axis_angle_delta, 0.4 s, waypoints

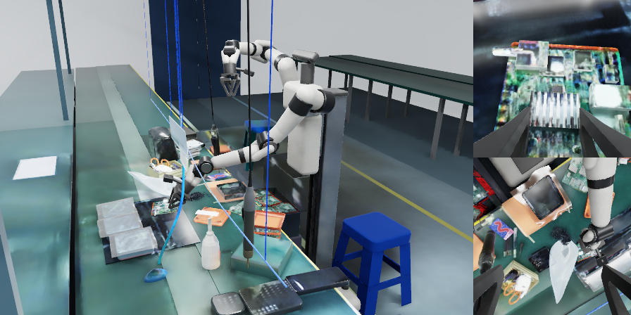R 293 -139 470, 2 20 -98, 52 83 18, 89. L 620 -26 19, 66 -13 -74, -19 -98 0, 42. Camera 917 1635 848, -32 -88 -34, -94 34 0

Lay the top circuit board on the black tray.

right position: 0.1 0.1 0.2; rotation: -0.31 -0.94 -0.12 0.2
left position: 0.2 -1.6 0.1; rotation: -0.56 -0.60 -0.57 0.8; gripper: 0.0
